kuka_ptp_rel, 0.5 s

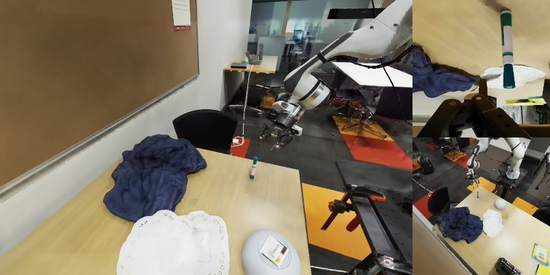R joints -79 52 29 -109 33 130 -141, 459 -302 150, 44 65 -62, -83 55 -1, 61. Camera 513 365 604, 27 -79 -55, -95 -32 -1

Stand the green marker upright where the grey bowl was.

PTP_REL {A1 0.20, A2 0.09, A3 -0.09, A4 0.08, A5 0.12, A6 0.05, A7 -0.05}
GRIP(60.4)
